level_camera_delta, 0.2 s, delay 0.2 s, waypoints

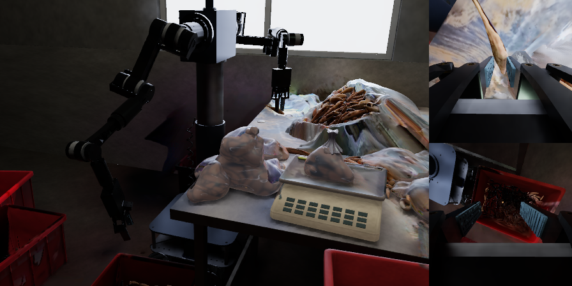R -313 769 1180, 21 96 19, 5 19 -98, 68. L 341 504 1916, 0 100 0, 88 0 48, 22. Base. Camera 641, 0 34 94, 100 0 0

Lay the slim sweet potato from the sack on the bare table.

R500500500499501499502 L501522503500500500498 B500500501
